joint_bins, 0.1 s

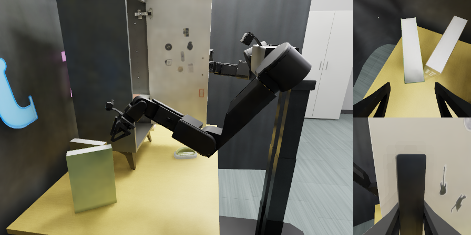R joints 28 66 -34 -88 -85 78 7, 280 -400 524, 44 88 16, 90 -45 0, 29. L joints 39 2 -15 72 -14 36 -76, 612 195 314, 60 34 -72, 43 -90 -6, 66. Camera 242 985 698, 13 -93 -34, -99 -14 0

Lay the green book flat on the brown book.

128 128 128 128 128 128 128 58 133 131 132 120 127 135 125 170
